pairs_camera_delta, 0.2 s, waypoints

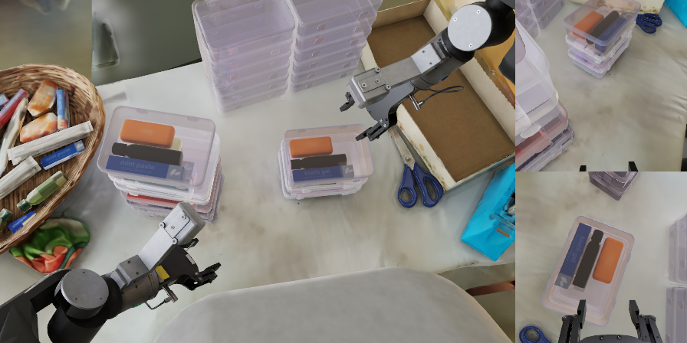R 176 -92 799, -47 40 78, -41 -89 20, 53. L -97 148 785, 49 -9 87, 66 69 -30, 53. Camera 897, 0 -33 -94

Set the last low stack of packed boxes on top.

R: position x=+22 y=-1 z=+14 rotation rx=+0.1 ry=-0.1 rz=-1.0 grip=+1 | L: position x=+29 y=-6 z=+6 rotation rx=+1.4 ry=-0.8 rz=-1.4 grip=+1
